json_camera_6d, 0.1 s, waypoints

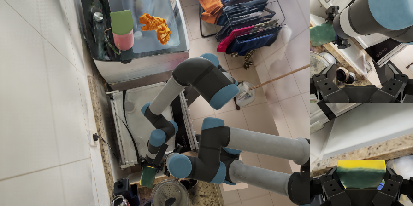R -29 383 1134, -15 77 62, 98 22 -3, 72. L 79 262 927, 0 19 98, 47 -87 17, 85. Camera 1273, 0 -19 -98
{"right": {"position": [-0.029, 0.383, 1.134], "rotation": [0.160, -0.599, 0.785, 0.976, 0.217, -0.033], "gripper": 0.072}, "left": {"position": [0.079, 0.262, 0.927], "rotation": [-0.883, -0.462, 0.086, 0.470, -0.866, 0.171], "gripper": 0.085}}

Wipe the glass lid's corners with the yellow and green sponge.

{"right": {"position": [-0.035, 0.377, 1.139], "rotation": [0.175, -0.598, 0.782, 0.973, 0.228, -0.043], "gripper": 0.032}, "left": {"position": [0.079, 0.262, 0.927], "rotation": [-0.883, -0.462, 0.086, 0.470, -0.866, 0.171], "gripper": 0.085}}
